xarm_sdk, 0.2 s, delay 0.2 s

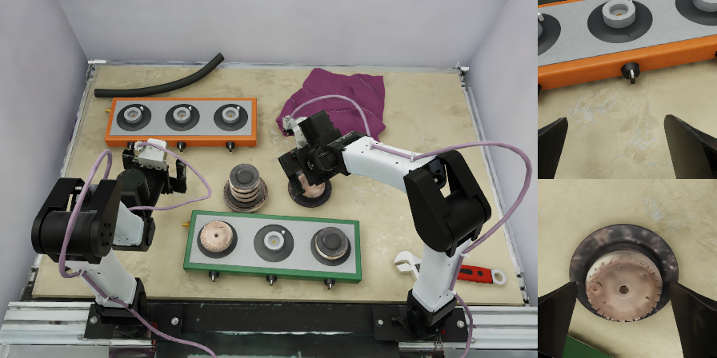R 343 -81 39, 38 25 -89, 54 -84 0, 87. L 369 278 67, 97 -14 -22, -15 -99 -7, 88. Camera -175 32 962, 49 -1 -87, 1 -100 1
right.set_servo_cartesian([342.9, -80.7, 38.5, -179.8, -27.4, 32.8])
right.set_gripper_position(837)
left.set_servo_cartesian([368.7, 277.8, 67.2, -163.1, -76.9, -25.3])
left.set_gripper_position(850)

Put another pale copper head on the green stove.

right.set_servo_cartesian([342.9, -80.9, 38.0, -179.7, -27.3, 32.7])
right.set_gripper_position(545)
left.set_servo_cartesian([368.8, 277.8, 67.4, -163.1, -76.9, -25.4])
